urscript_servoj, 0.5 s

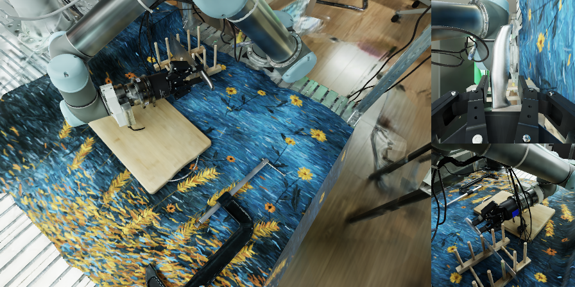R joints -29 -45 76 -35 -96 -91, 305 -84 88, -92 38 -9, 9 -1 -100, 44. Camera 737 296 655, -41 -28 -87, -61 79 3
servoj([-0.5008, -0.7860, 1.3336, -0.6091, -1.6740, -1.5933])
rq_move(125)

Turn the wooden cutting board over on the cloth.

servoj([-0.4983, -0.7377, 1.1890, -0.5152, -1.6683, -1.5965])
rq_move(129)
